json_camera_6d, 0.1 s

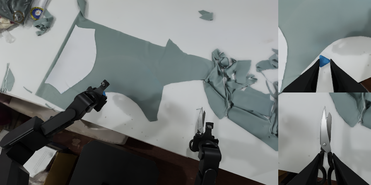R 281 198 991, 6 -26 96, 99 13 -3, 34. L -172 15 1027, 29 -16 94, 74 67 -11, 29. Camera 1070, 0 -16 -99
{"right": {"position": [0.281, 0.198, 0.991], "rotation": [0.113, -0.959, -0.262, 0.991, 0.126, -0.033], "gripper": 0.034}, "left": {"position": [-0.172, 0.015, 1.027], "rotation": [0.612, -0.728, -0.309, 0.736, 0.667, -0.113], "gripper": 0.029}}

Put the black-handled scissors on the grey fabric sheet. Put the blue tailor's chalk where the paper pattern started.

{"right": {"position": [0.205, 0.175, 0.990], "rotation": [0.141, -0.949, -0.283, 0.989, 0.149, -0.007], "gripper": 0.015}, "left": {"position": [-0.141, -0.017, 1.029], "rotation": [0.582, -0.754, -0.305, 0.765, 0.635, -0.108], "gripper": 0.021}}
